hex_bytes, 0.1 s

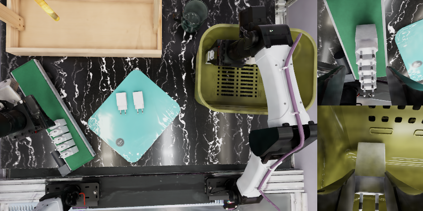R 223 668 191, -11 99 8, -4 8 -100, 36. L -339 585 -55, -1 99 12, 92 -4 40, 56. Camera 741, 4 100 1, 100 -4 0

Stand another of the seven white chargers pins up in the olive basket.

800800800800800800B6B8008008008008008005A2
